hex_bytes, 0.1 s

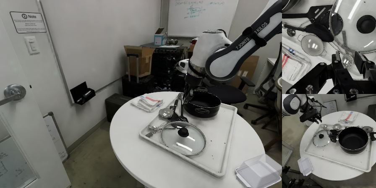R 230 364 628, -11 97 20, -18 18 -97, 30. Camera 593, 0 46 89, 100 1 0

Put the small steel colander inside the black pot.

7C17AF93D8297CD7A1A9D
